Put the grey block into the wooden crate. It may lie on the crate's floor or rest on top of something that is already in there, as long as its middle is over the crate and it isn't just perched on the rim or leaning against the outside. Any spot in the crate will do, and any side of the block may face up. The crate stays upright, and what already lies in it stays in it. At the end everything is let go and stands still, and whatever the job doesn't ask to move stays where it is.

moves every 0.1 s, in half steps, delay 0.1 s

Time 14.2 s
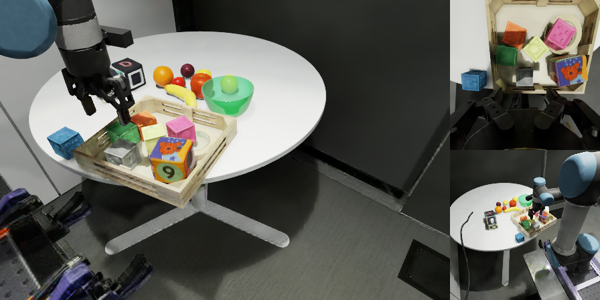C542 R434589371500600500591500459085

hold
hold
hold
hold
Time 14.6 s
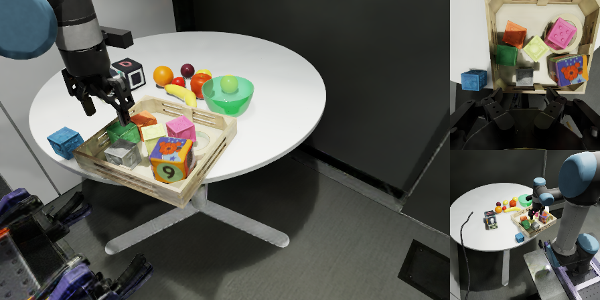C542 R434589371499600500591501459085

done
